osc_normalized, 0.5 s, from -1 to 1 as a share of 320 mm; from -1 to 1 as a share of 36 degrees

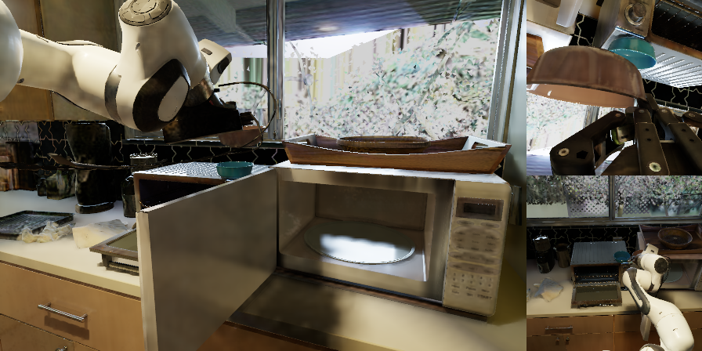R 617 -150 404, 81 30 -49, -43 89 -17, 5. Camera 35 -596 426, 86 48 -18, 49 -87 -1

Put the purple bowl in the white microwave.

[-0.010, -0.398, -0.172, 0.011, -0.003, -0.005, 1.00]
